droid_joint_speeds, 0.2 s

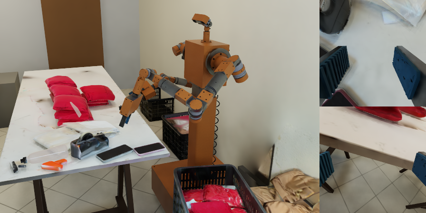R joints 70 -68 -81 -128 15 41 -6, 379 -397 11, 92 -1 -38, 10 -96 27, 88. L joints -147 -65 146 -99 -49 92 -20, 612 276 105, 35 -15 -93, -59 -81 -9, 49. Camera 950 1736 739, -32 -88 -34, -94 35 0

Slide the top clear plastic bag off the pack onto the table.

[0.00, 0.00, 0.00, 0.00, 0.00, 0.00, 0.00, 0.00, -0.06, -0.76, -0.08, 0.96, 0.48, -0.33, -0.25, 0.43]
